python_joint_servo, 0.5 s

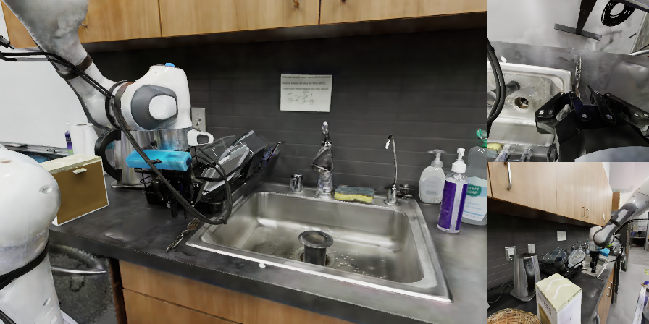R joints -2 -20 5 -161 1 141 -13, 364 11 65, 1 -1 -100, -23 97 -1, 32. Camera -128 -478 386, 82 51 -27, 52 -85 -2
arm.servo_j([-0.038, -0.345, 0.080, -2.809, 0.026, 2.469, -0.220])
arm.gripper.move(0.032)

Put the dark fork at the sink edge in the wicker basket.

arm.servo_j([-0.040, -0.334, 0.074, -2.805, 0.030, 2.471, -0.249])
